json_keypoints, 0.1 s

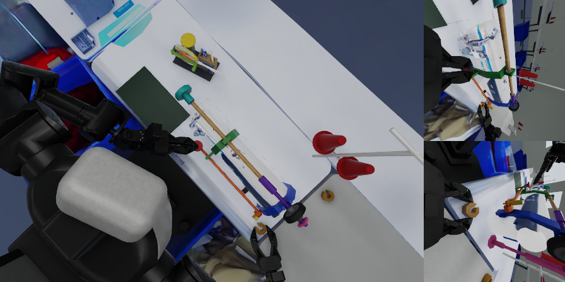R 201 -426 10, 50 71 -50, 82 -57 0, 45. L 250 -4 164, 56 -66 -50, -66 -72 22, 0. Camera 263 -78 1104, 5 5 -100, 71 -70 0
{"right": {"points": [141.7, -511.1, 69.7, 174.7, -407.3, 9.7, 227.9, -444.6, 9.8]}, "left": {"points": [182.3, 75.3, 223.9, 243.3, -11.1, 166.4, 256.4, 3.3, 162.0]}}

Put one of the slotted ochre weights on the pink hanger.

{"right": {"points": [142.8, -511.7, 81.7, 193.9, -420.7, 21.6, 210.3, -432.2, 21.5]}, "left": {"points": [182.5, 75.4, 223.6, 243.5, -11.1, 166.2, 256.6, 3.3, 161.8]}}
